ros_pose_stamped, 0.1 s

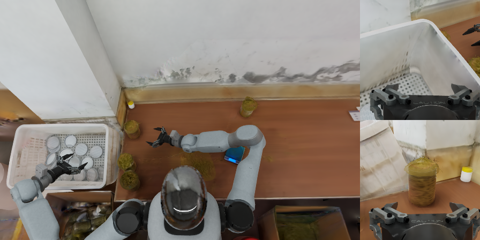R 504 223 89, 37 85 -37, 92 -40 0, 101. L 305 569 197, 73 -38 -58, -49 -87 -4, 101. Camera -104 -5 1273, 52 3 -85, 2 -100 -2
right_pose: {position: {x: 0.5038, y: 0.2234, z: 0.0889}, orientation: {x: -0.692, y: -0.456, z: -0.469, w: 0.307}}
right_gripper: {position: 0.1006}
left_pose: {position: {x: 0.3048, y: 0.5694, z: 0.1971}, orientation: {x: 0.857, y: -0.234, z: 0.450, w: 0.097}}
left_gripper: {position: 0.1010}

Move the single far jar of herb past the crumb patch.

right_pose: {position: {x: 0.5057, y: 0.2308, z: 0.0910}, orientation: {x: -0.691, y: -0.449, z: -0.474, w: 0.310}}
